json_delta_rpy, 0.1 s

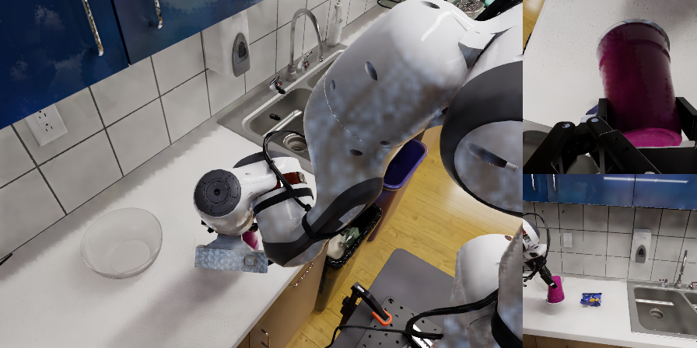R 489 -33 179, 27 -39 -88, 82 57 0, 65. Camera 130 334 881, 44 -54 -72, -78 -63 0

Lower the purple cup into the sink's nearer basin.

{"arm": {"position": {"x": -0.3, "y": 0.4, "z": 0.3}, "grip": 0.75}}
